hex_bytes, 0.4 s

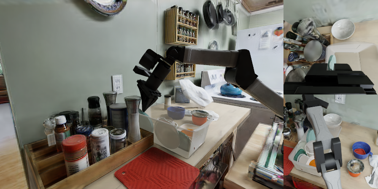R 7 182 558, -55 80 22, 67 27 69, 0. Camera 312, 0 21 98, 100 2 0

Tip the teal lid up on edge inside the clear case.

81D82D72E84E7B47FAFFF
